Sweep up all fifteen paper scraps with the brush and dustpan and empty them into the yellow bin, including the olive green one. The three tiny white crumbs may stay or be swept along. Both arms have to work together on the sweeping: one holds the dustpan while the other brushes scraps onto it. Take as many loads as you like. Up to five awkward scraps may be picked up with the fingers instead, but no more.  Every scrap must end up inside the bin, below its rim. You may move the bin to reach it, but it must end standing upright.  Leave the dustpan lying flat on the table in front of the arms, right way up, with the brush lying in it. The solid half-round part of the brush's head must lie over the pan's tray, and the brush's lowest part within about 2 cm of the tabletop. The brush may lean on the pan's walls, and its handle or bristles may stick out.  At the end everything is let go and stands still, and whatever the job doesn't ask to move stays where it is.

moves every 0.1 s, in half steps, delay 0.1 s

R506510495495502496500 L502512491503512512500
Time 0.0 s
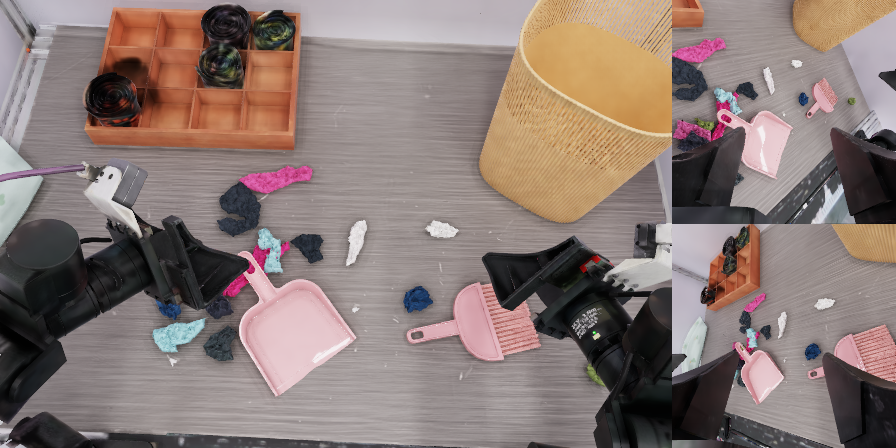C566 R560660307475538589578562496088 L473661312568534564569442457088

R510522490489504494500 L502524484509526524500
R523536482483508490500 L507536478516546542500
R533546475478512486500 L511538476524562555500
R551556468473518480500 L513534480530574564500
R561564461468520476500 L512526484534584568500
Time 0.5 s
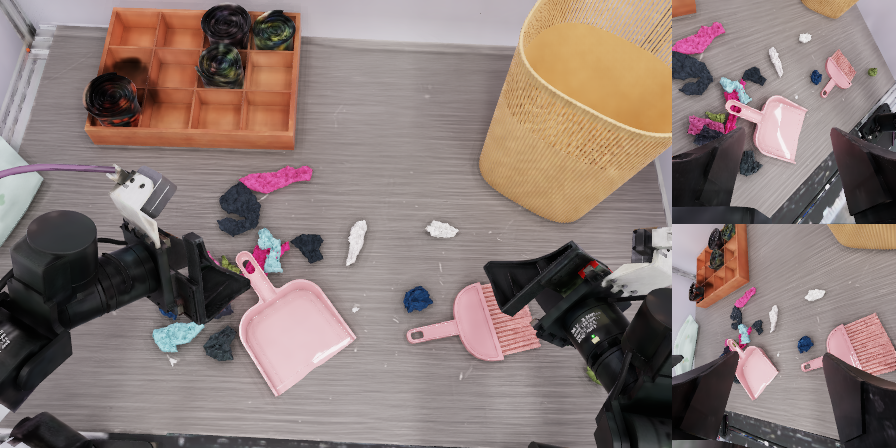C566 R562665304479546586579560488088 L474668310571546553571457444088

R572568454463524473484 L510526487537590567479
R579570451460526473484 L508528486536594566479
R581568448459526472482 L504530488534594565472
R584564448459526472492 L500532490531594565486
R584560448460526470495 L496530492528596566490
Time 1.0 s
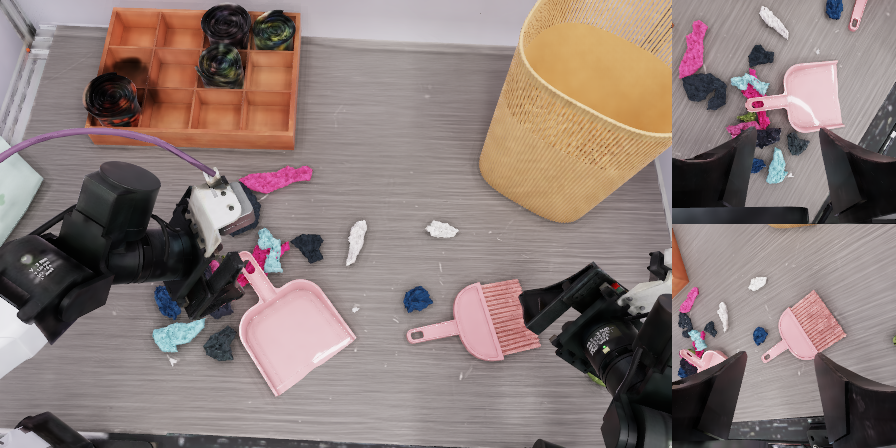C566 R575676297500565576581544462069 L476676310566569528544494411060

R585558446461524471500 L492528497528596566500
R585560446461524471500 L490526500527596565500
R585564446460524473500 L489528502524598565500
R582562444459524475500 L486528505522598564500
R580556442459524477500 L485530506520600564500
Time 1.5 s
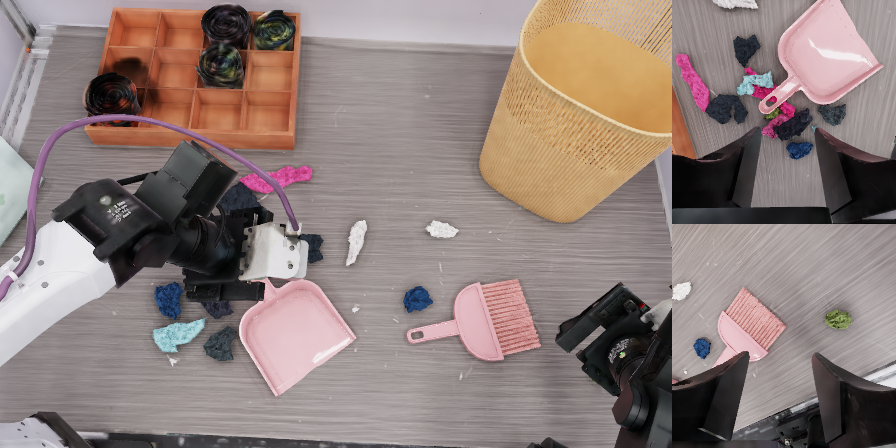C566 R590687289522579558577522440066 L477682311546589507489514402055

R576548452468522479500 L483526510515598564500
R570542462475520479500 L484520511515596564500
R556540484485512484500 L494516515516588556500
R547540500492508487500 L502514517516580549500
R534538505497504490500 L509528514511562536500
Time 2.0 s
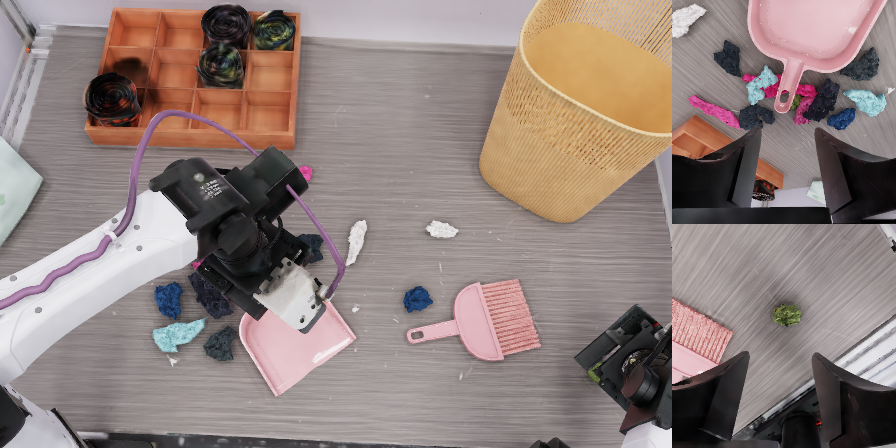C566 R600696281534586538569505428066 L478688314517599500439511421055

R526536505499502494500 L515542514508546526500
R517524500498502496500 L503546500501528518500
R510518497497502498500 L495542486495514514500
R506510499 L489530482493508510500
R506504499 L489518484494504508500
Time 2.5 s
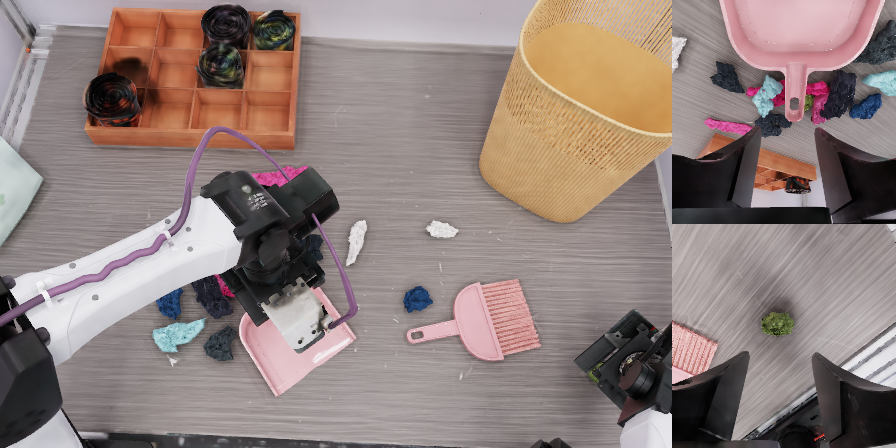C566 R603704281534588533567502426066 L480696316502600502420503440055

R507502500 L494510488495504506500
R507500500 L494508488496504505500
R507500500 L494508488495504506500
R507500498 L494508488495504506500
R506500499 L494506488496504505500
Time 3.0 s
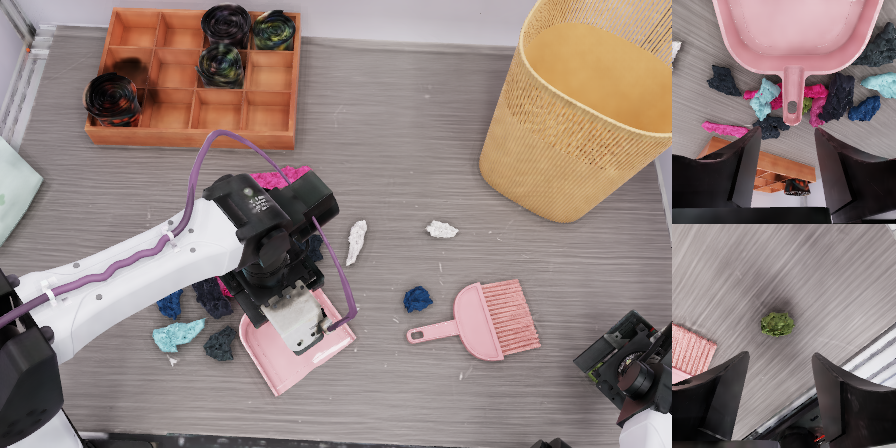C566 R603704281534588533567502426066 L480697316501600502420502440055

R506500499 L493504490496504505500
L493502492
L495498496
L495498496
L497498498
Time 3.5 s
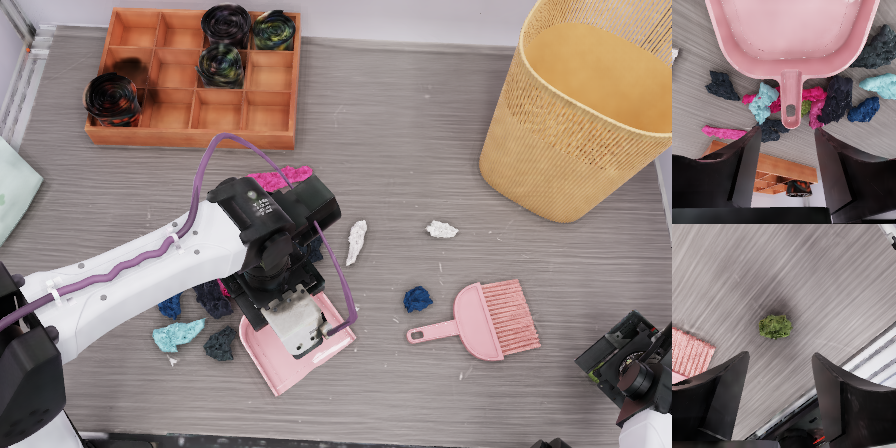C566 R604704281536587533567501426066 L480698315500600501419500441055

hold
hold
hold
hold
hold
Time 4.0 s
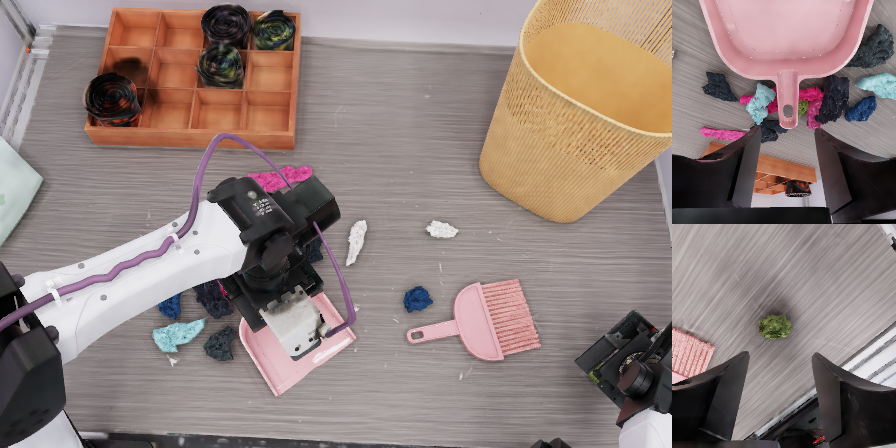C566 R604704281536587533567501426066 L479698315499600500419499442055

R506504515505502496517 L511512506504498495500
R515508531509502494517 L520526507506494492500
R515520534509502494513 L520540507506496492500
R511524536508502496500 L516548505505496494500
R509524529507500498500 L514550505504496495500
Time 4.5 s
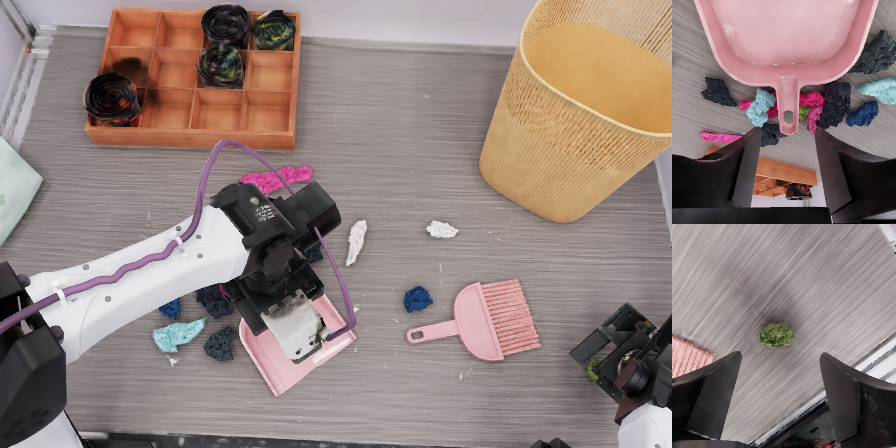C566 R605707283537587534568500427082 L480701314499600500419500442055

R508522526507502498500 L511548506504496495500
R510520520507502498500 L503544502501496498500
R509520519506502499500 L497540498500496500500
R510518517 L500528500
R510518517 L502518501
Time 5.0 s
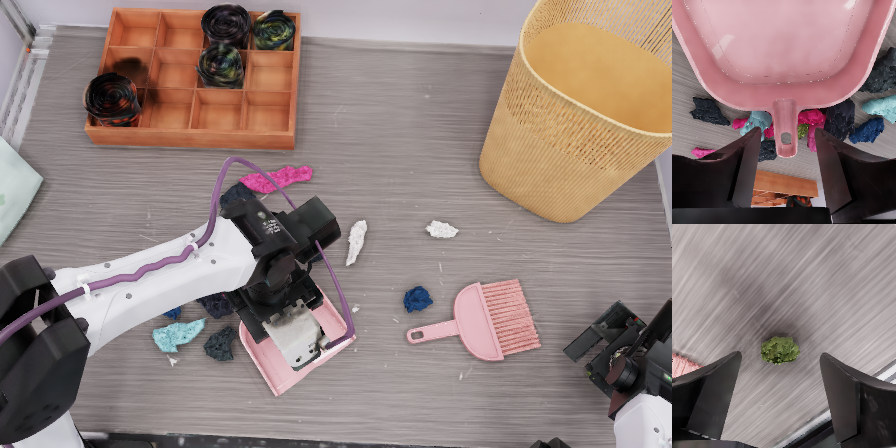C566 R606713285536587534568500427082 L479709313498600499418498442055

R504520508502502501500 L506508505
R499522502498502503500 L506506505502496497500
R497514500 L505506504502496497460
R498508499 L505506504502496497460
R495508496 L503506502501496498460
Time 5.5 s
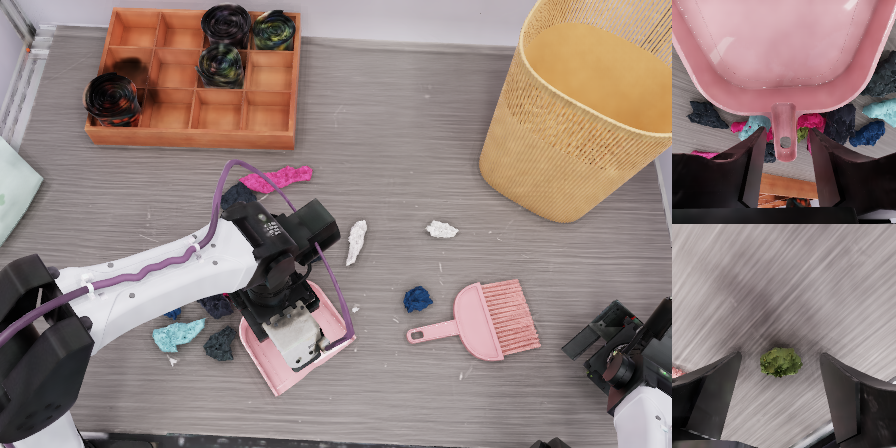C566 R607715286536587534568500427082 L479710313498600499418498442035

R494508495 L502506501501496498476
R494508495 L502506501500498500476
R494508495 L502506501500498500476
R492508494 L502504501
R492508494 L502504501
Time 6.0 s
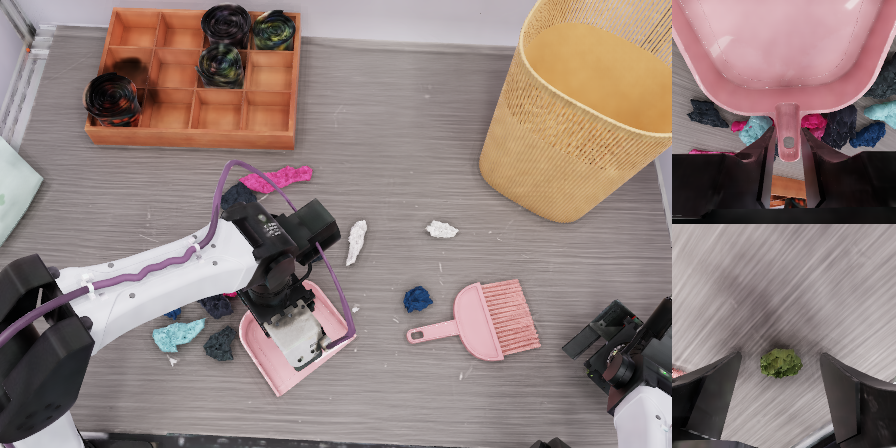C566 R607715286537587534568500427082 L479710313499600500419499441025

R492508494498502503460 L500504500
R494508495498502503460 L500504500
R493508492498502503460 L500504500
R490508493498502506460
R490508493498500506460
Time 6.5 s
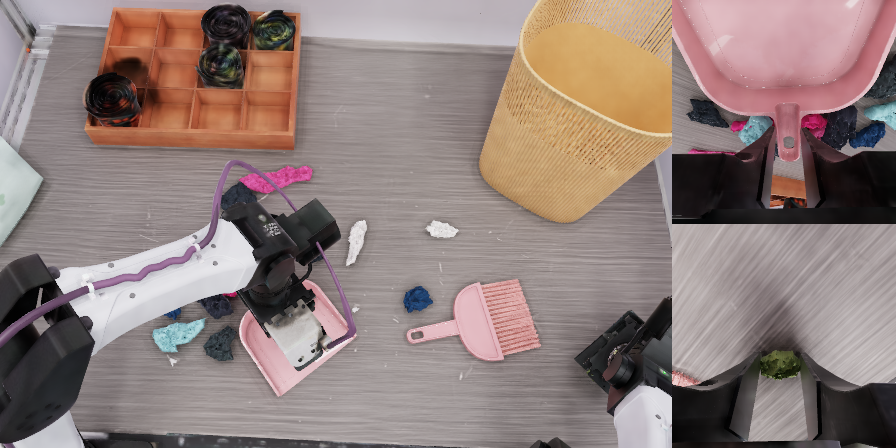C566 R607715286538586534568500426037 L479710313499600500420499440025

R489508492496500505467 L500504500
R489508492496500505467
R489508492496500505467
R490508493
R490508493
R490508493 L490488487495490504490
R490508493 L479472475490480510490
R490508493 L476444465488454509490
R490508493 L478416459491432506490
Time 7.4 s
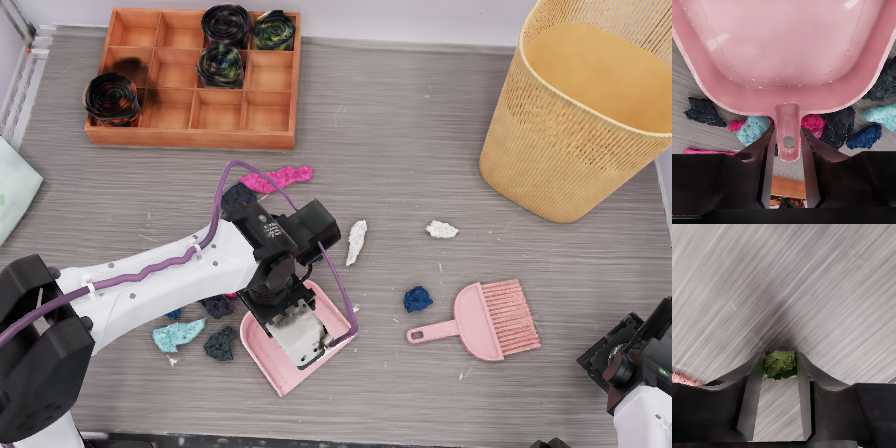C566 R607715286538586534567500426034 L479710313498600499423498436025

R478500476490502510490 L491410458496410499490
R465492459481502516490 L499414457499396494490
R464448468482502514490 L506430455502390494490
R467404481487502510490 L512438454505386494490
R485356524498498499490 L522446454508386493490
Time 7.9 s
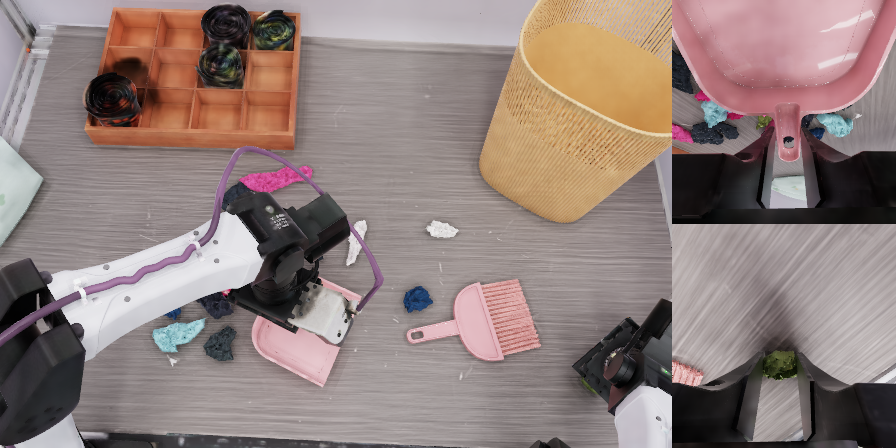C566 R603714283532590528567499426034 L478703307496600497464496407025

R510322567514498485490 L529454454508386493490
R512314584517496480490 L533458455506386495490
R510320580516496482490 L537462457506388495490
R506324572513496482490 L537466460505386496490
R504322568513496482490 L536472462503388500490
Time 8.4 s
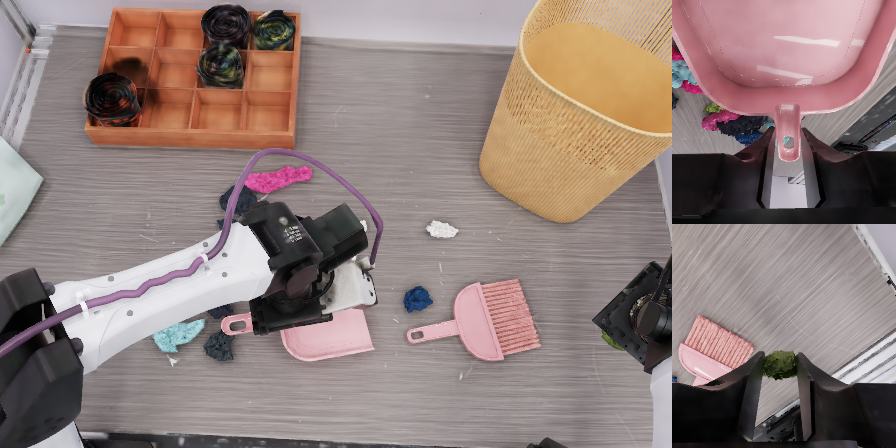C566 R602686296534587535572500430034 L484700299499600499528500404025

R500320570514494481490 L538474466502386501490
R499320569516494482490 L540472470502388501490
R499322569517494480490 L543470472501386498490
R498322566518494479490 L545468473501388498490
R495324574521494478490 L546468475502386497490
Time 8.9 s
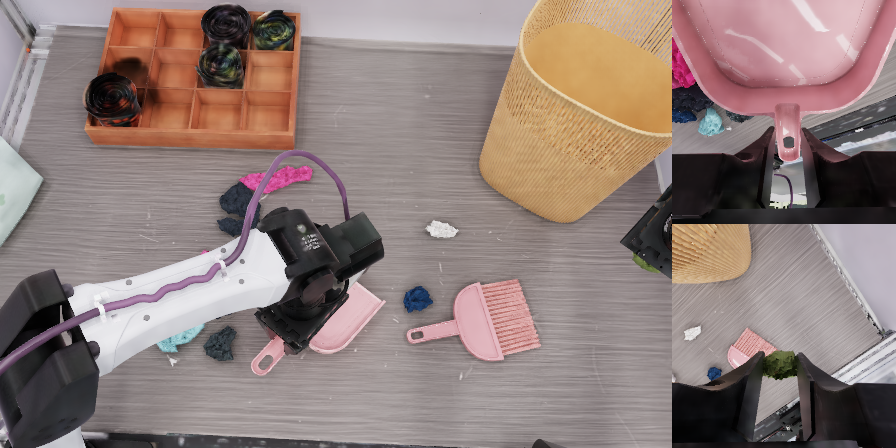C566 R600655312538581545577499436034 L491700292498600499580501440025

R495324581525494479490 L551470475502386497490
R495356611527496480490 L552472477502386497490
R496386636529498481490 L555472479501386498490
R496442649522498484490 L555470483501388498490
R497480655518500489490 L554470485502390497490
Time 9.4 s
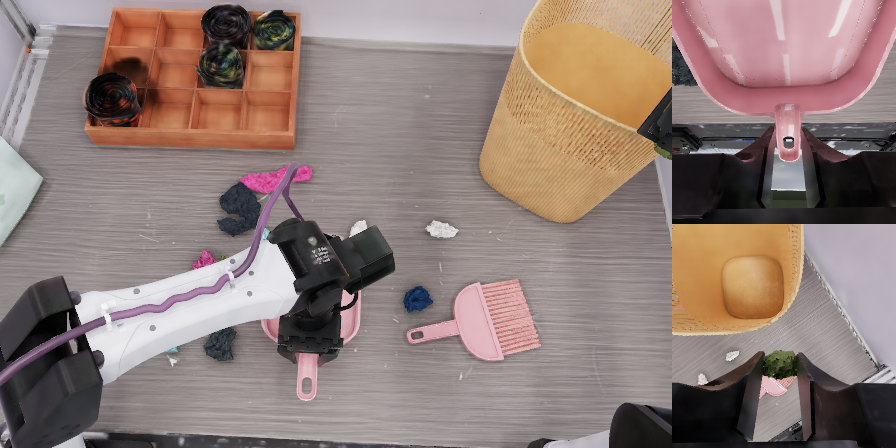C566 R597631336541571557581500442034 L499700287498600498600502501025

R500498627514502491490 L545470483501402498490
R503492607516502492490 L539470484501410498490
R502472574520502493490 L531470488501428498490
R505458551523502492490 L526470492501444498490
R507450525522502494490 L516470495501466498490
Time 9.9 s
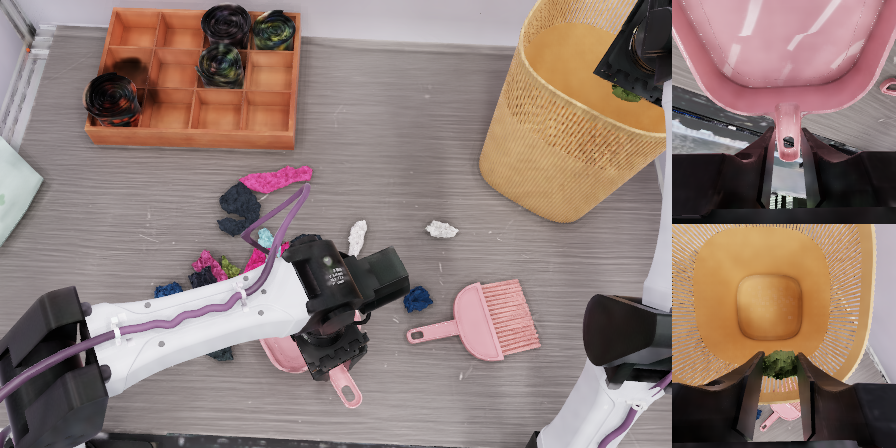C566 R595640358541573555583496444034 L507701284498600498586502551025

R508444516522502494490 L511470496501484498490
R509444514523502492490 L507470498501494498490
R509446512522502494490 L503470500
R509450512520502493490 L502470501
R508450509519502494490 L499470502
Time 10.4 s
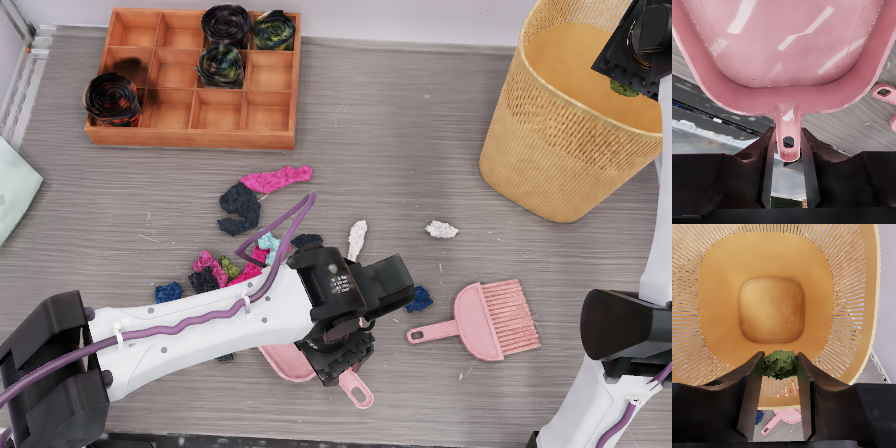C566 R595640360541572556583497444034 L509700283499600499581502559025

R507452508519502494490 L499470502
R506456505516502495490 L499474502
R504464501512502497490 L496482499
R501470496510500497490 L494488498
R500478493 L496492499
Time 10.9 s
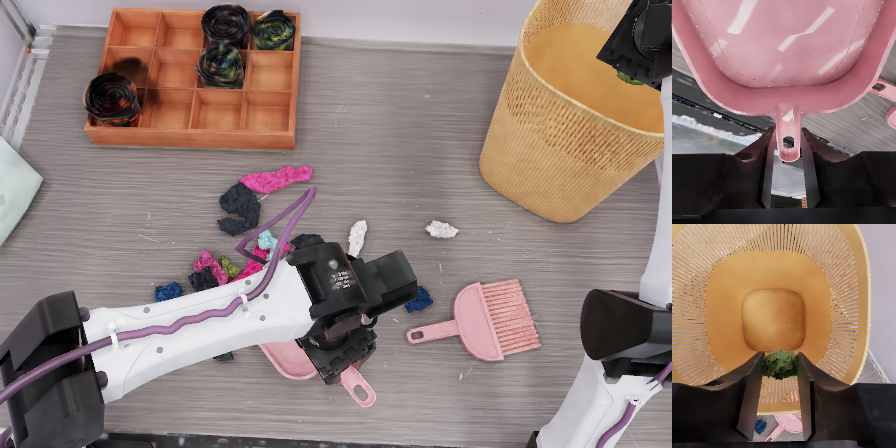C566 R596636362543567560582499443034 L509698283499600499581502559025

R498490493 L500492500
R498502496 L502492501
R498518499493498500490 L503494502
R499526502490498500490 L503494502
R499524502492498501490 L503494502
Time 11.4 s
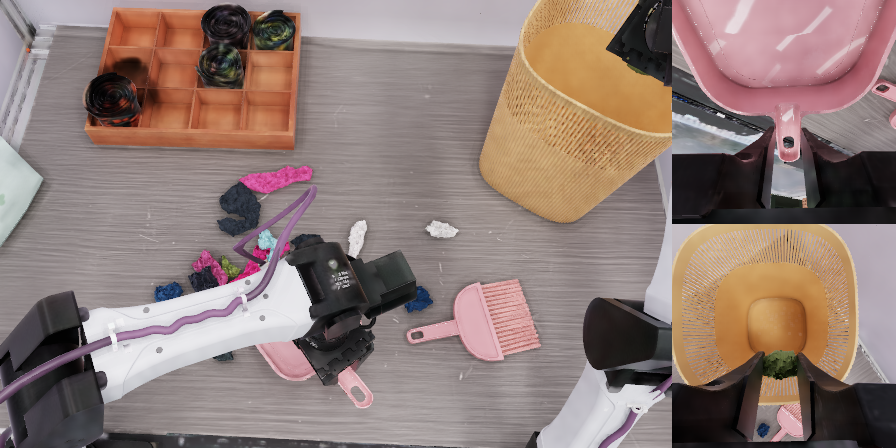C566 R596631361544563564582501443034 L508698283498600498581503559025

R499518502492500501490 L503496502
R499518502494500501490
R499514502
R499512502
R500506503
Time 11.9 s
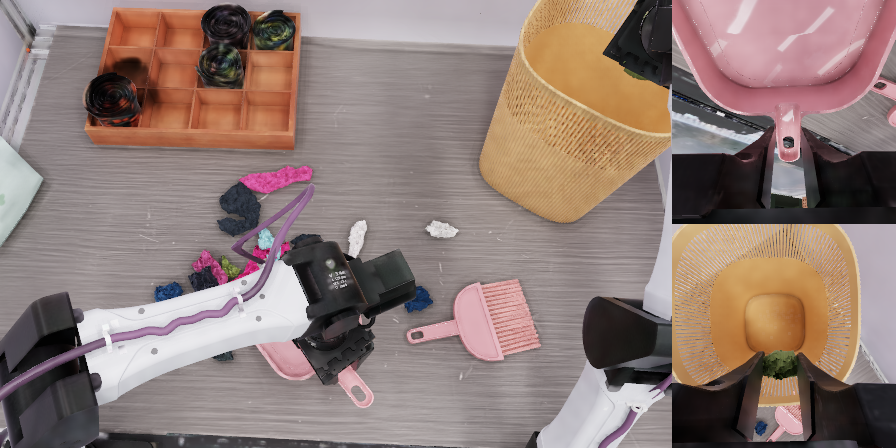C566 R596633361544565562582500443034 L508697283499600499581502559025

R500506503
R500506503
R499504502
R499504502
R499504502
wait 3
R500500500499500502540
R500500500499500502540
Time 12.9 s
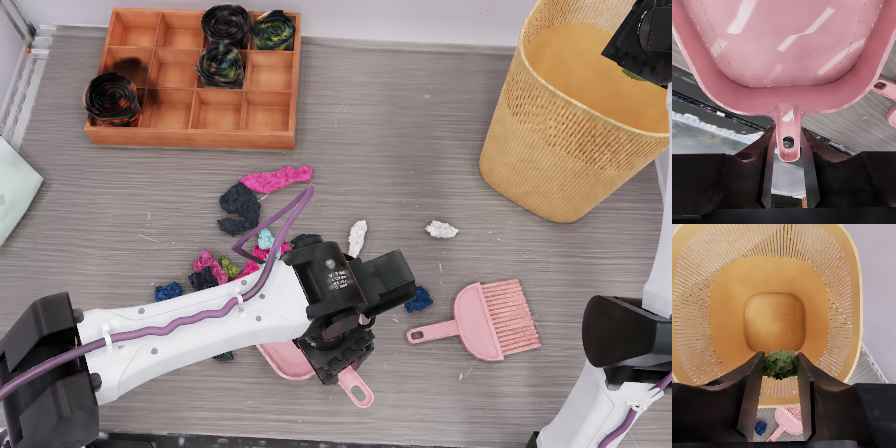C566 R596634361544565562582499443034 L508697283499600499581502559025

R500500500500500500539
R500494497502500501506
R500488497
R500488497
R500488497
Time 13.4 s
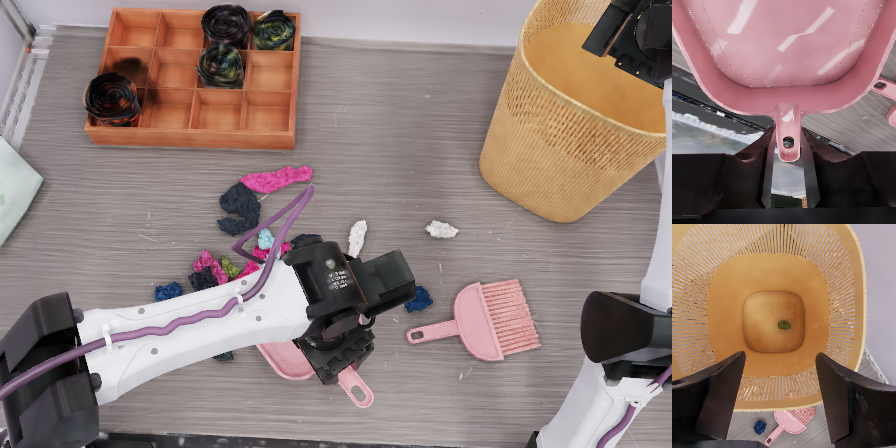C566 R596635361544566561582498443074 L508697283499600499581502559025

R500490497
R495490479502508501500 L511518506502500494490
R490488460500518503500 L524534511506500489490
R464474431504528505500 L520558510504500491490
R441454404509534504500 L508574503502500497490
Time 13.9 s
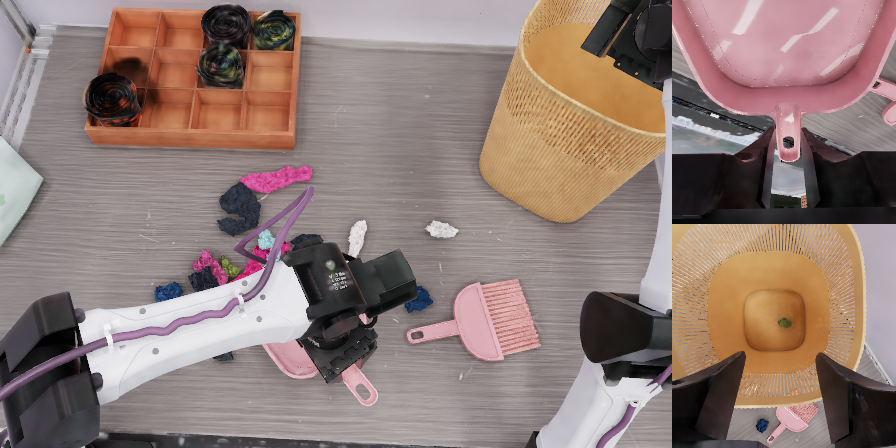C566 R595635360544567559581499441074 L510698284502600500581498559025

R412450387517540510500 L496570499499500502490
R397456381522544514500 L490562497498500506490
R392510397517548520500 L486552495496500509490
R392564420509550524500 L483548492494500511490
R404620449497552525500 L480542493494500511490
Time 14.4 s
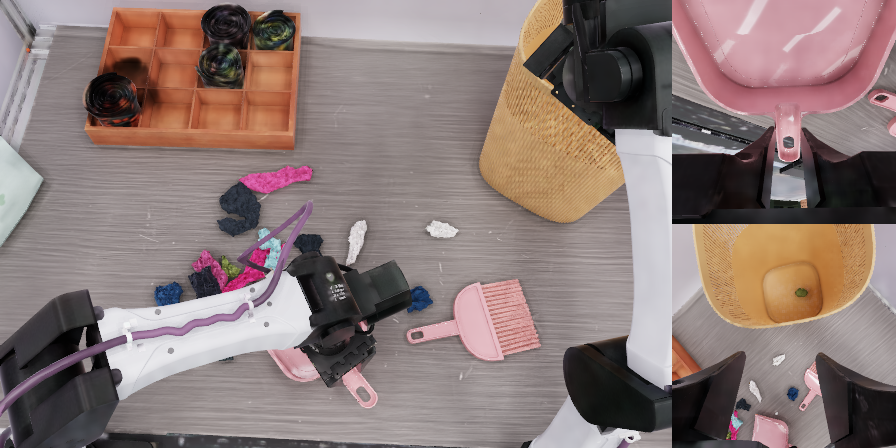C566 R572629343546566559571513430074 L510706284503600500581497559025

R411644469493556527500 L482536494496500509490
R423652483494556525500 L485530494497500508524
R428658489493556522500 L488526493497500508524
R430672488487552518500 L486526495497500508523
R424680486485548516500 L486526495497500508500
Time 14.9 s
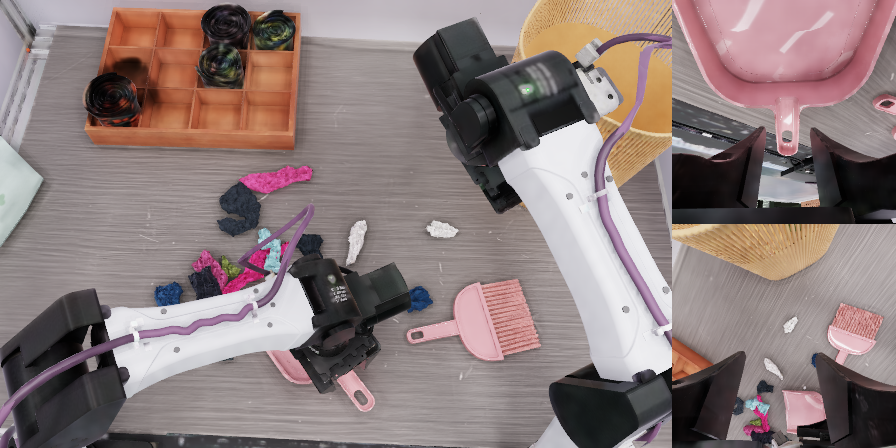C566 R553654336548577542548517414074 L510707283502600500581499559047

R433682483480552517500 L486524495497500508500
R446680482475558517500 L490518497498500506500
R475664514475562517500 L496508499
R499654539475562514500
R523630547483548510500
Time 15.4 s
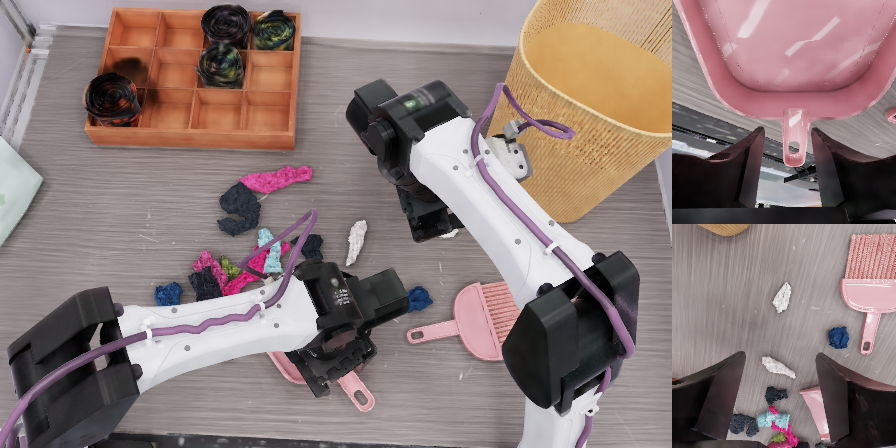C566 R541686336549585517520508402074 L508711283498600498581502559048

R540600550494534505500
R542564517493518500500
R536544492489510494500
R526540475485504494500
R520536470483502492500
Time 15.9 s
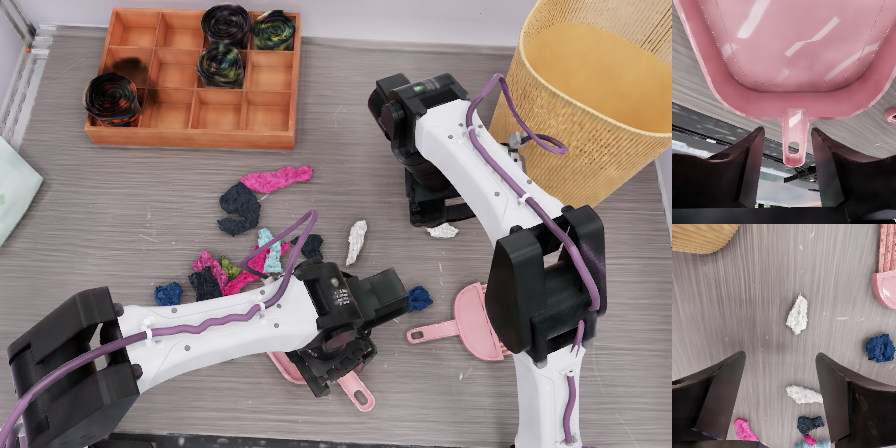C566 R546699345548588507502507400074 L508711283498600499581502559048

R519532471485502494500
R516526475485502494500
R516526475485502494500
R515526474485502494500
R515524474485502494500
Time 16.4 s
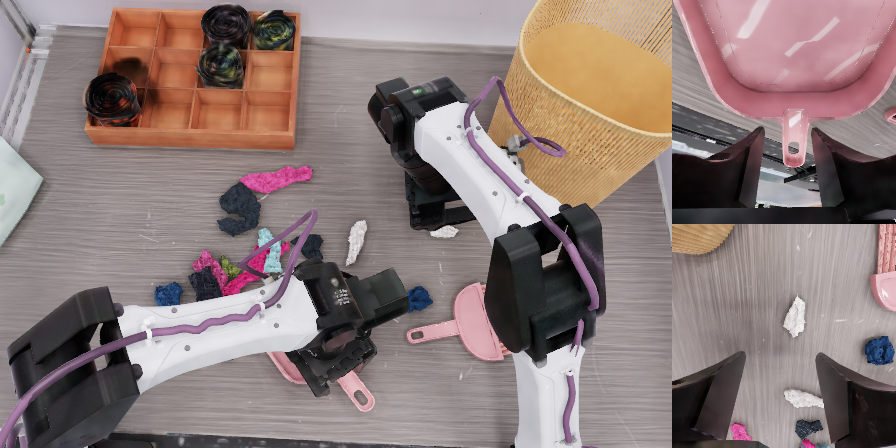C566 R546701344548587506502505400074 L508711283498600499581502559048

R511516478489502494500
R509504484492502497500
R507496490
R506496495
R504496498
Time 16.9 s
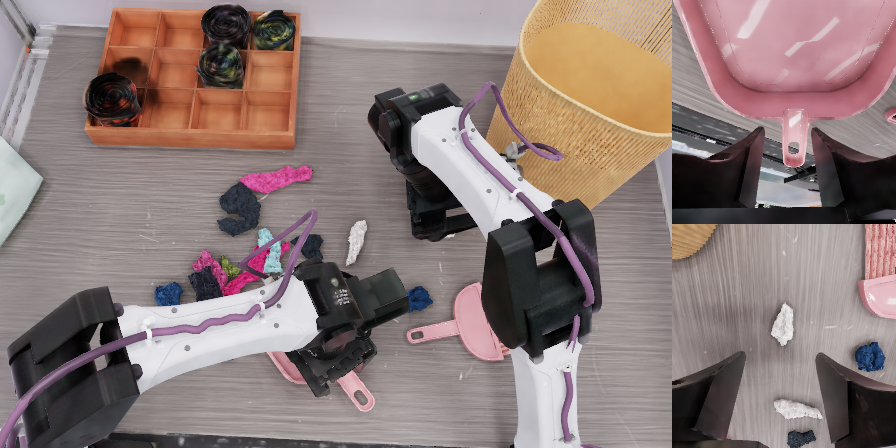C566 R547704341550586500501500400074 L508711283498600499581502559048

hold
R499496502
R496496502
R498496503
R498496503
R498496503
R498496503
R498498503
R498498503
R498498503
R498498503
R498498503
hold
R499510512506498502500 L486482495498502506500
R499524522510498503500 L470466490496504512500
R503536520509498504500 L468430503504520508500
R509546514506498502500 L471396519514536501500
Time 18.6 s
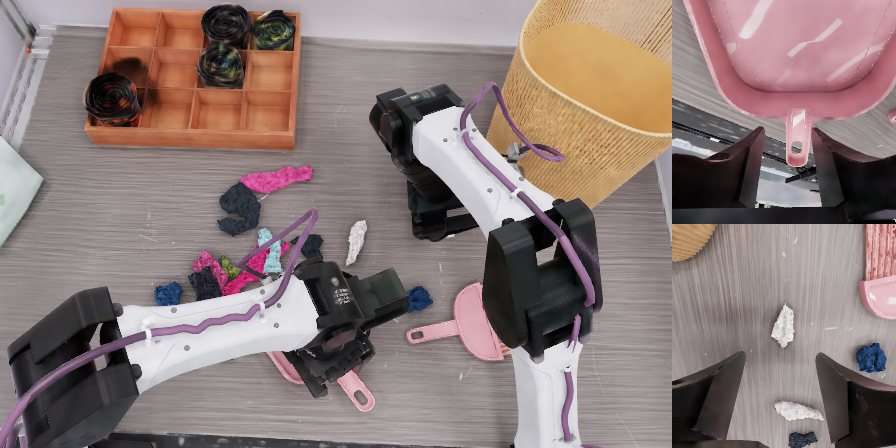C566 R548705342550587501501500400074 L507710282496600498581505559048

R513546510 L444384546533566489500
R514542508 L410386568550588483500
R514542505 L366400570555600486522
R514540505501494498500 L344414569557604490522
R514536501498496499500 L353426560559606491516
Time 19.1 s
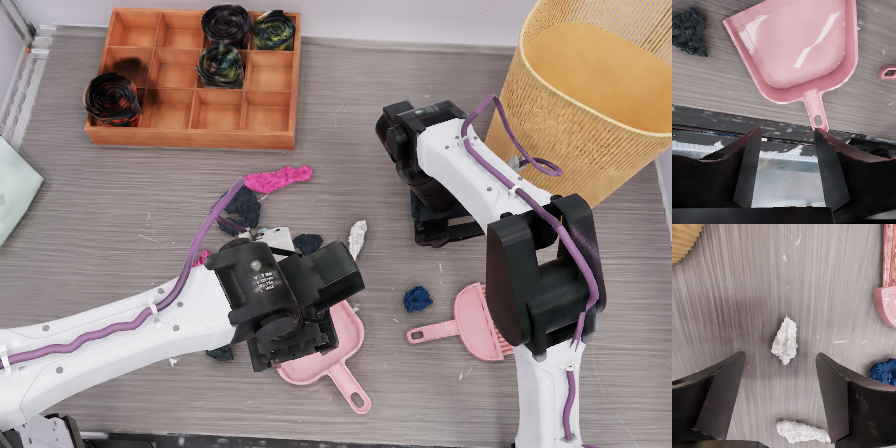C566 R550712342549587501499501400074 L492690289507598517597489523062

R515532494497496498500 L363436553560610492500
R513526492495496496500 L371442543565608493500
R510522493495496496500 L380442538568606493500
R507516498 L397446531568594493500
R506514499 L414450526566584494500
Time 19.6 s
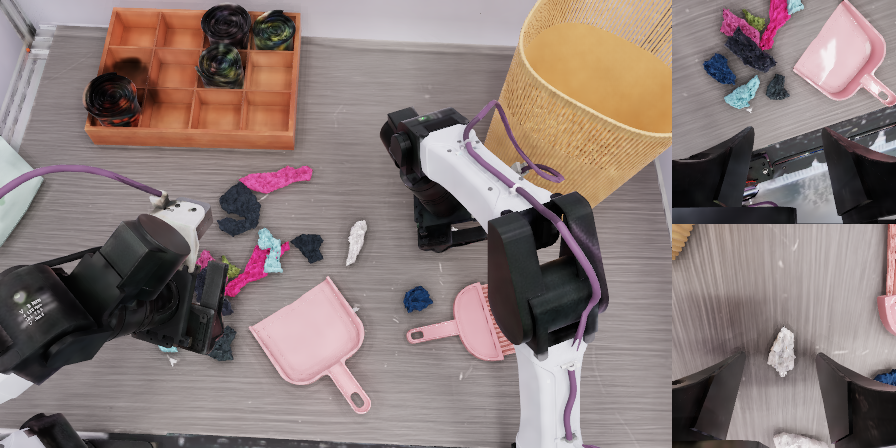C566 R551715341549587500499501400074 L461677296529586542593485466070

R506514499497496498460 L440462520557566497500
R506514499497496498460 L457472518548552499500
R506514499497496498460 L477482518534530498500
R507514498497496498464 L484490518522514497500
R504510498500498497468 L501490518516508495500
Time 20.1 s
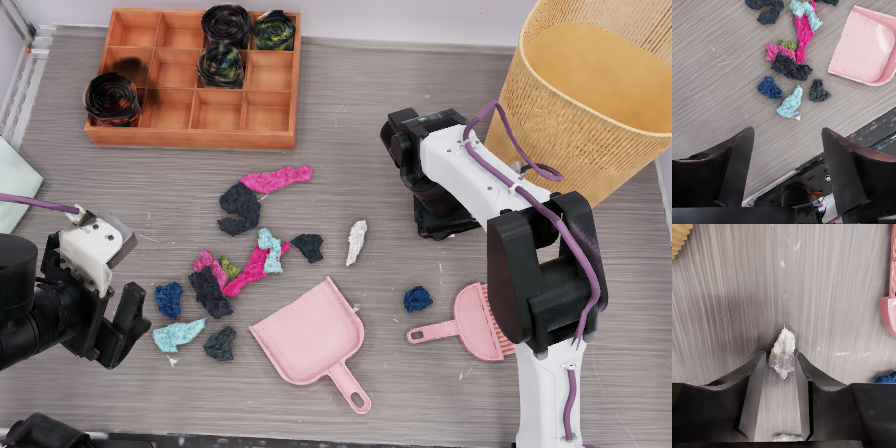C566 R551716341549587500500500400028 L445671298540572557582498443070

R504508498500500497476 L510490517512508494500
R504508498500500497476 L515492516509508494500
R504508498501500498476 L515490516508508493500
R510488490499500492490 L515490516508506493500
R514468481495498486490 L515490516508506493500
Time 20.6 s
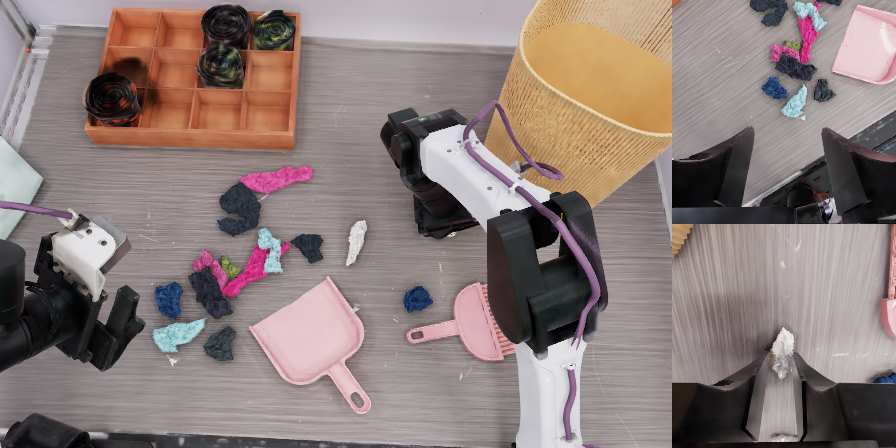C566 R551716341549587500501500400025 L443671298541571558582500442070

R513422462502484474490 L514492515508506493500
R510378443508470466490 L510496513504504495500
R520330430514456458490 L507498508
R530288430518446456490 L503500502
R555274456517452458490
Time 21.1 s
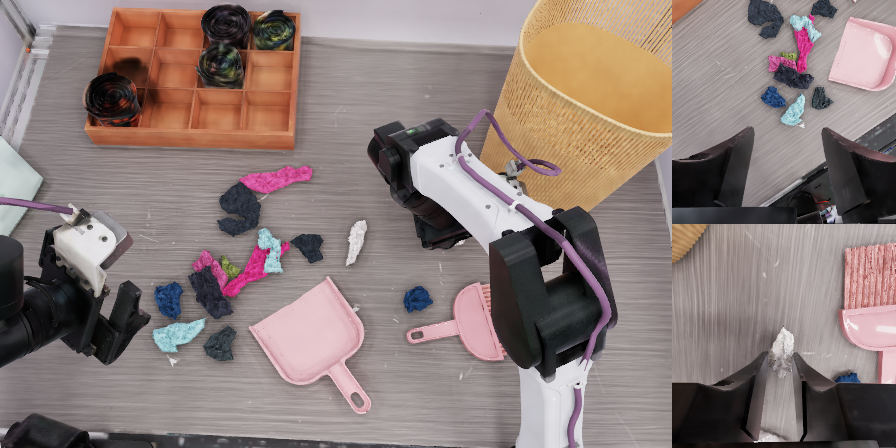C566 R552705334560579508515499401025 L445670300544568559580499440070

R576282472510462460490
R584292488507468460490
R580290500513470462490
R582280501520470460490
R581272495525470459490
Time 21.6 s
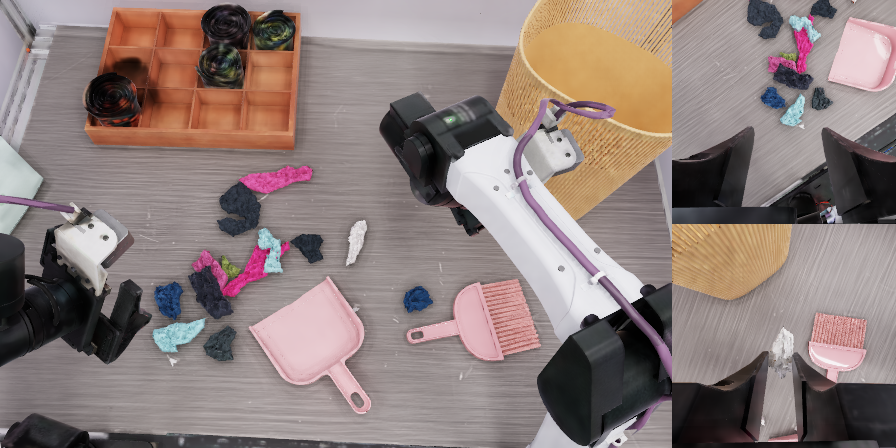C566 R561671332569566530537503407025 L445670300544568559580499440070

R582272501526474455490
R586276509525480453490
R599296538521494451490
R610318559519506451490
R614384592509518454490
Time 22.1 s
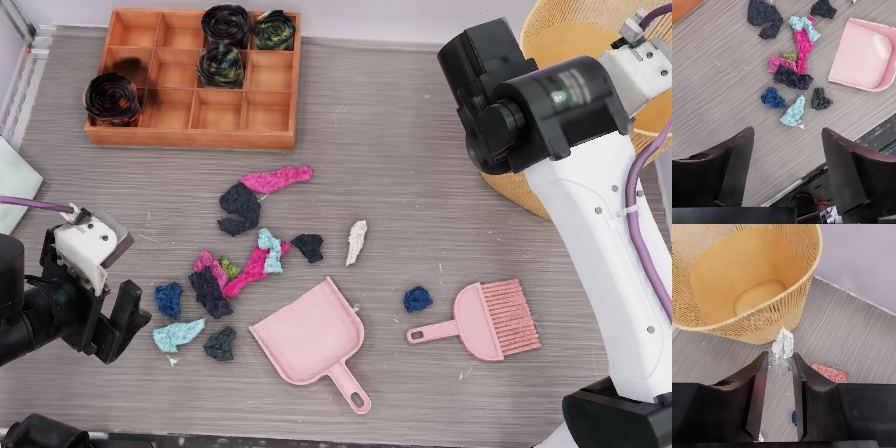C566 R575634337576545547549508413025 L445669300545567559580499440070

R606450619503526460490
R584500612498524469490
R566518599501520476490
R543506559505514484490
R529482534514510491490
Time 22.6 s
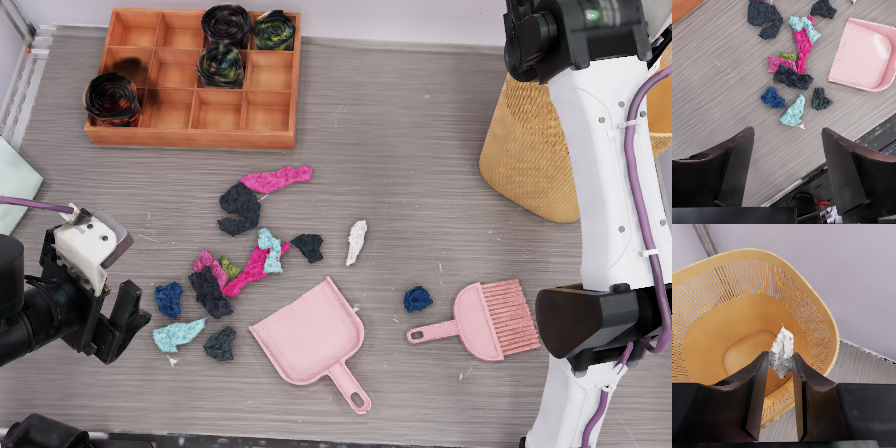C566 R593635357589532533537493408025 L445670300545568559580499440070

R515462514519506494490
R509458502518504496490
R504458501518504496490
R504460498517504498490
R504460498517504498490
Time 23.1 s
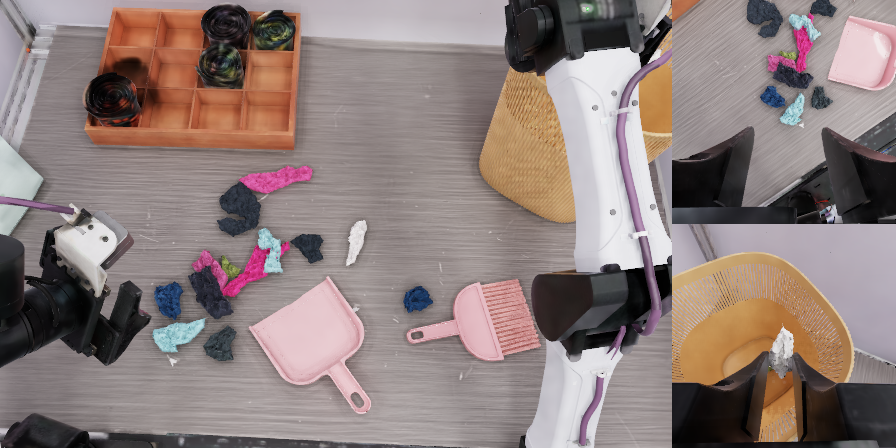C566 R595636361590530532536492407025 L445670300544568558580499440070

R505466496515504496490
R504474495511504496490
R502482497507502498490
R500486497506502499490
R500488497
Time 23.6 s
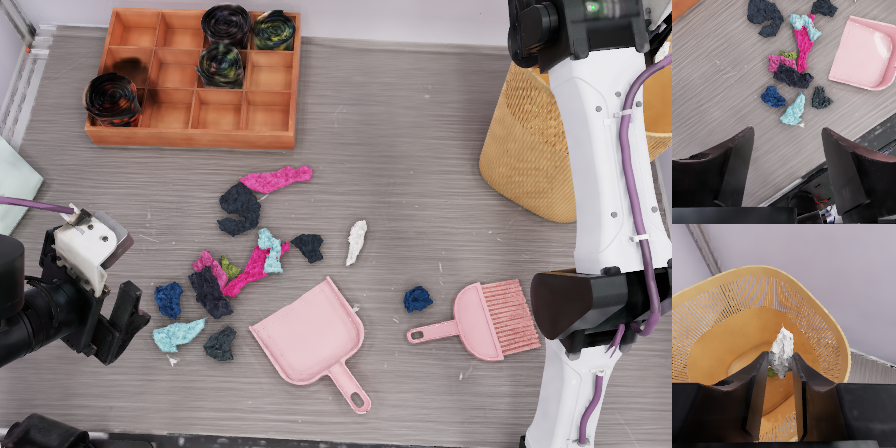C566 R596632361591527532535495406025 L445670300544568559580499440070

R500490497
R500506500
R499512502
R499512502
R499510502
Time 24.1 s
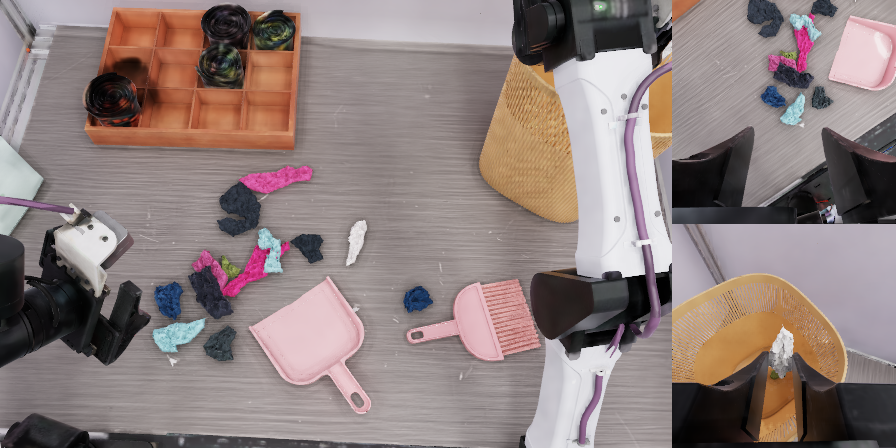C566 R596630360591526532534499406025 L445670300544568559580499440070

R499506502
R499504502
R499504502
R499504502
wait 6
R499502502500498500537
R499502502500498500537
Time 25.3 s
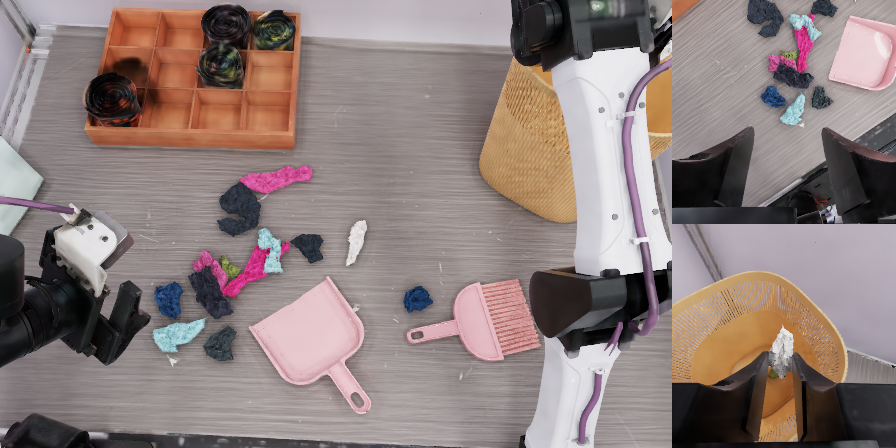C566 R596631360591526532534497406025 L445670300544568559580499440070

R499498502502498501535
R501478496508500503500
R500472493509500502500
R500476493506500502500
R499498494
